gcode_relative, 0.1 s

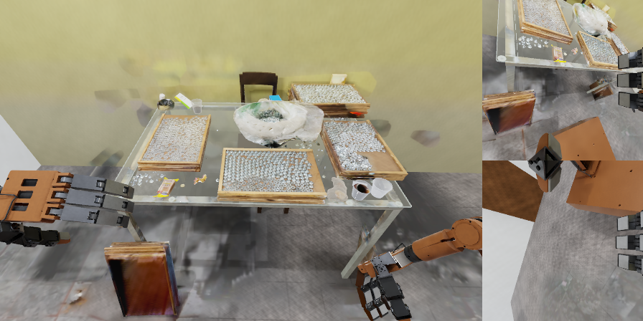R 256 -431 12, -97 -21 -14, -24 64 73, 114, tips -129 -30 147, -226 -162 112, -203 -194 109, -175 -220 96. L 439 441 180, 31 3 -95, 66 -73 19, 121, tips -132 38 143, -217 178 106, -192 209 104, -161 232 94. Base. Camera 85 2 736, 74 0 -67, -1 -100 0

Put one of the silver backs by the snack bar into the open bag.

T1 G91 G1 X11.8 Y2.9 Z13.9 A3.3 B-3.7 C4.7 S114.0
